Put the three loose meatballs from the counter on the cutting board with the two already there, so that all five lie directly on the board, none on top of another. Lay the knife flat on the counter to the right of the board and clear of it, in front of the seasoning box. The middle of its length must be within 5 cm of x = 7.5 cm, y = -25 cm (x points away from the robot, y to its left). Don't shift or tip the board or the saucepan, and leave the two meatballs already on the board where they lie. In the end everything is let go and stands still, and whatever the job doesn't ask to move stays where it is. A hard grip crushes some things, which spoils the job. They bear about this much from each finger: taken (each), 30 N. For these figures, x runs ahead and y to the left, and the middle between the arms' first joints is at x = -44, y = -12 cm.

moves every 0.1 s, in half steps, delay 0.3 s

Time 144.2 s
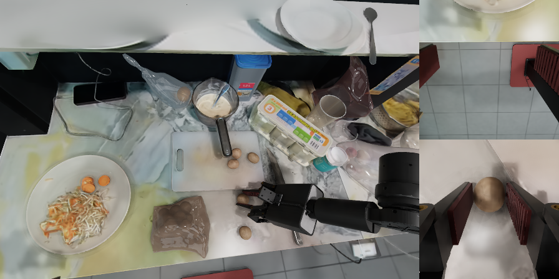C566 R541651271464591521548499587035e654573240 L431623228499600500600501508087e409595188

R498500499500500500495
R498500499500500500495
R500500500500500500495
R500500500500500500495
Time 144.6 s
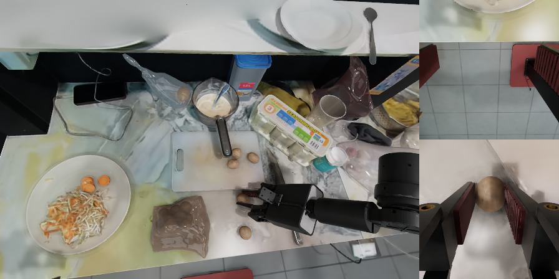C566 R541651271464591521548499587027e654573239 L431623228499600500600501508087e409595188

R500500500500500500495
R500500500500500500508
R501488503
R503478508
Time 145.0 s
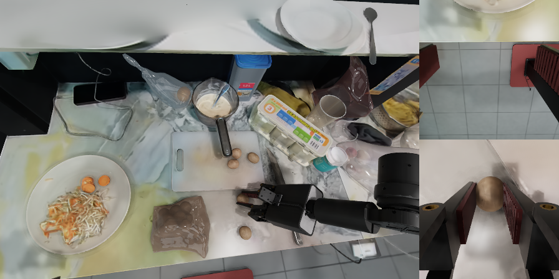C566 R541651271464591521548499588026e654573239 L431623228499600500600501508087e409595188

R502472510
R502470510
R500482504
R499494502
